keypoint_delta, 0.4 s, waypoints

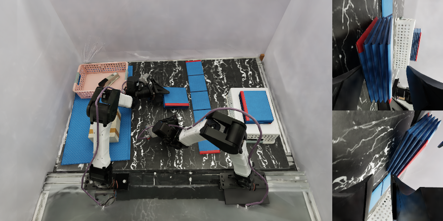R -4 921 506, -12 54 83, -15 -84 52, 28. L -50 902 647, 88 28 37, 29 -96 2, 64. Camera 960, -4 85 52, 100 5 0

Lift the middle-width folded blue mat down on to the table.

R472502516497474522506458513 L500520495505491492506501491
